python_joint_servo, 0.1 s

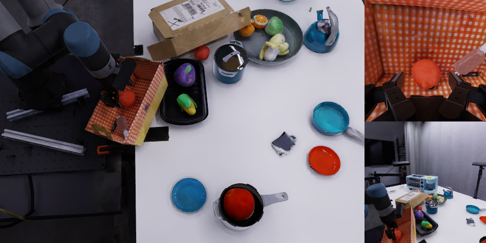R joints -229 -115 156 -137 -80 -23, 291 -68 51, 20 3 -98, -42 -90 -11, 72. Camera 450 -618 926, 2 45 -89, 100 -6 -1
arm.servo_j([-4.004, -2.015, 2.728, -2.399, -1.399, -0.407])
arm.gripper.move(0.072)

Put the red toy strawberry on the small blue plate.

arm.servo_j([-3.995, -1.954, 2.746, -2.477, -1.402, -0.398])
